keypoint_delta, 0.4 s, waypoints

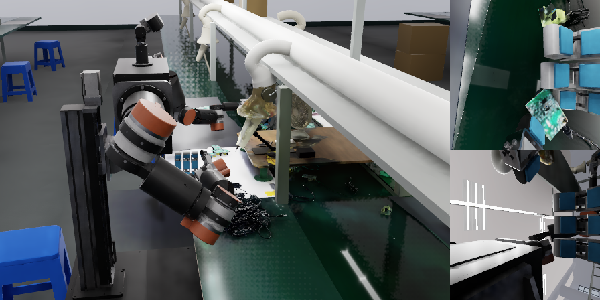R -102 671 1806, 2 -87 49, 67 -35 -66, 36, tips -99 -64 137, -99 -111 135, -74 -129 133, -48 -145 129. L 200 815 2591, 3 100 9, 64 -9 76, 8, tips -98 73 131, -96 110 133, -53 95 103, -27 108 92. Camera 838, 0 34 94, 100 0 0

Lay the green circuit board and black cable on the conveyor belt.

R500500500497502503503498497t500500500i500501500m500501500r500501500 L500503501497501496502500503t500500500i500500500m500500499r500500500
